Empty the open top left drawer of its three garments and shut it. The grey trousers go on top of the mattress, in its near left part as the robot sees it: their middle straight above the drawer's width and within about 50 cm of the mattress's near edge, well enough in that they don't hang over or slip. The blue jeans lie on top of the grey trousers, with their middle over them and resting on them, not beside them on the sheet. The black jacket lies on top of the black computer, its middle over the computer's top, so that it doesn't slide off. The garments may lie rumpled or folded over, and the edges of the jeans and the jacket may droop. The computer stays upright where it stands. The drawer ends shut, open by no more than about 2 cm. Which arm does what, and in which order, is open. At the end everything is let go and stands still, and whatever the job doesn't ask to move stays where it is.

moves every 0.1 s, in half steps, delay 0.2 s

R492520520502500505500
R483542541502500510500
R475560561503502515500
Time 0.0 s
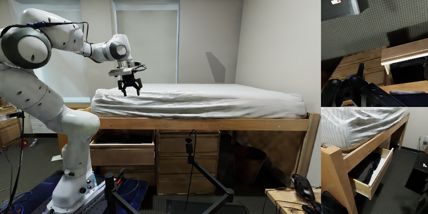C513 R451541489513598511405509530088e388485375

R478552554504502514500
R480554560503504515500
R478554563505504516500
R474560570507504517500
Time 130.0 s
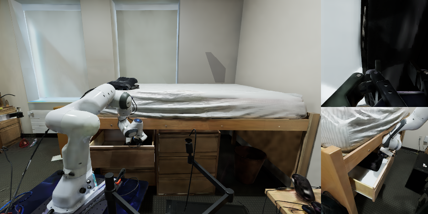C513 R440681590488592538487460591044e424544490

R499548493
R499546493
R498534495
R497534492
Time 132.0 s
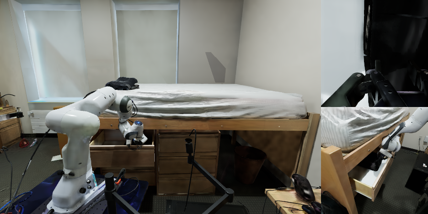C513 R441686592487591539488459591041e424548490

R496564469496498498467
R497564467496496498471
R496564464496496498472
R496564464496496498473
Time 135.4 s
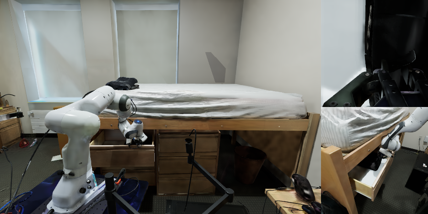C513 R441683592489592539486460591025e422547491

R493474478
R492476480
R494478481
R494480481
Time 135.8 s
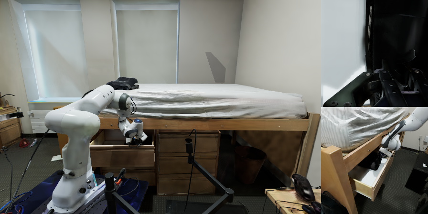C513 R441682592489592539486460591023e422544490

R493486483
R495496484496500503479
R495502488496500503480
R497506496499500502484
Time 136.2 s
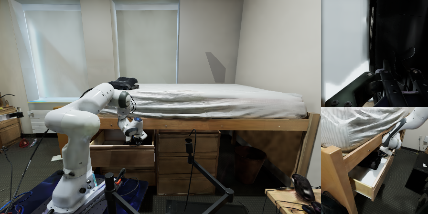C513 R440678590488592537487461591016e422541490

R498508499499500502491
R500508500500500500491
R499508502500498500491
R500506504
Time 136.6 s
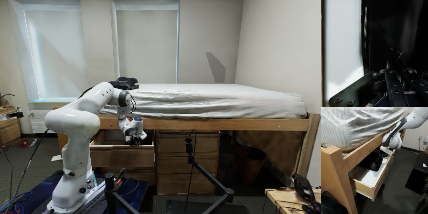C513 R440678589488592537487462592009e422540490

R500506504
R500506504
R500506504
R500506504
R500506504
R499504506
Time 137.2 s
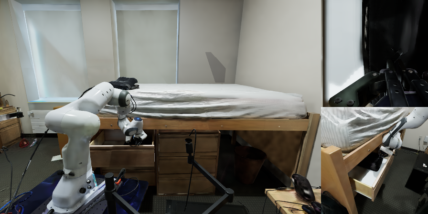C513 R440679589488592536487462592009e422540490

R499502506
R501502507
R501500507
R499500506
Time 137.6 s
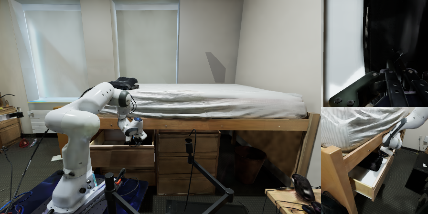C513 R440679589488592536487462592009e422540490

R500500504
hold
hold
hold
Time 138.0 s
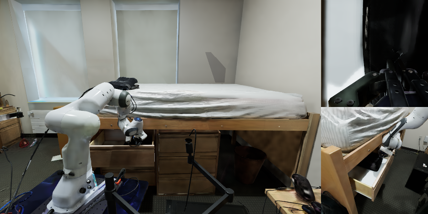C513 R440679590487592537487462592009e422541490

hold
R500480491
R500462482
R499442472
R500424462503500499491
R499410445
R501404435504500497491
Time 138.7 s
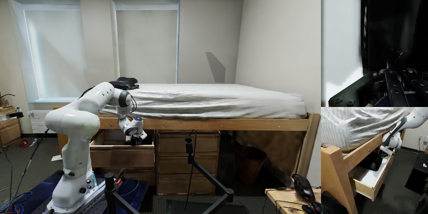C513 R440676591487592538487461591009e423538489

R501400426504498497491
R501398421504498497491
R502394420503496499491
R503390418503496499491
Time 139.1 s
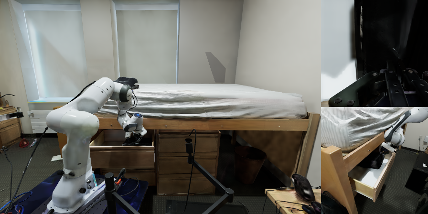C513 R440665587486590541488458590009e426528484

R502388420504494497491
R500386419505494498491
R500386419504494497491
R500386419504496497491
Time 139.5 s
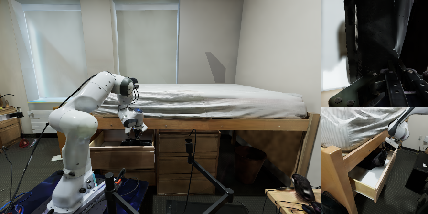C513 R440651582484589543486454588009e430516477

R501384417
R498382418
R496378417499498497491
R496376417
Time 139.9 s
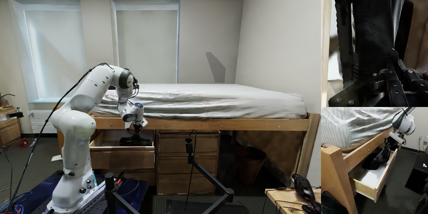C513 R441637577483587546485452586009e430505468

R497374415
R499376416499500497491
R502370420
R505366421501506498491
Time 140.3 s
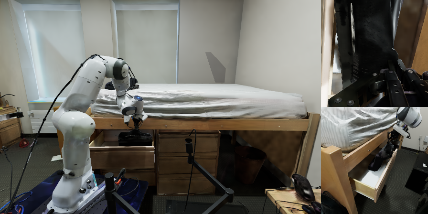C513 R441622571482587546483452586009e425494459

R509358428502508496491
R514354431502510496491
R515350433502510496491
R518350435502510496491
